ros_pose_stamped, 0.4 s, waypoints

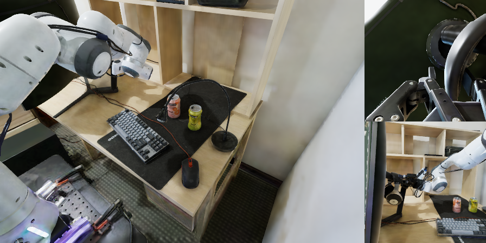R 587 471 299, -35 88 31, 57 46 -68, 41. Camera 89 -478 617, 62 44 -65, 58 -82 0
pose: {position: {x: 0.5868, y: 0.4710, z: 0.2993}, orientation: {x: -0.493, y: -0.318, z: -0.160, w: 0.794}}
gripper: {position: 0.0407}

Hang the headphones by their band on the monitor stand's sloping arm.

pose: {position: {x: 0.5990, y: 0.4234, z: 0.2891}, orientation: {x: -0.500, y: -0.314, z: -0.161, w: 0.791}}
gripper: {position: 0.0397}
